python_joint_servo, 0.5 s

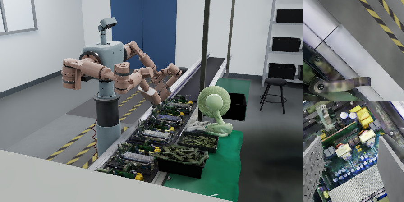R joints -8 79 4 -101 70 60 34, 374 6 203, 21 54 -81, 87 -49 -10, 39. L joints -121 -65 139 -106 -81 122 60, 215 342 102, -64 -5 -77, -59 68 44, 81. Camera 946 -1677 893, -32 88 -34, 94 34 0
right.servo_j([-0.136, 1.379, 0.068, -1.755, 1.214, 1.053, 0.588])
right.gripper.move(0.039)
left.servo_j([-2.115, -1.135, 2.433, -1.854, -1.418, 2.128, 1.047])
left.gripper.move(0.081)

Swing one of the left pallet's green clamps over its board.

right.gripper.move(0.040)
left.servo_j([-2.051, -1.130, 2.459, -1.904, -1.369, 2.096, 1.030])
left.gripper.move(0.082)
